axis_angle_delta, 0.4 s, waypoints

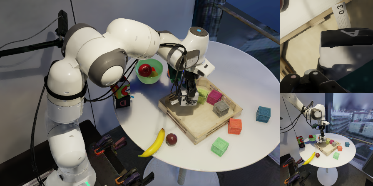R 580 2 172, -2 1 -100, 53 85 0, 70. Camera -116 -624 1194, 38 55 -75, 82 -57 0

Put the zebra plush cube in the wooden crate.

position: 3.4 -3.1 -4.5; rotation: -0.54 -0.54 0.65 1.6; gripper: 3.1
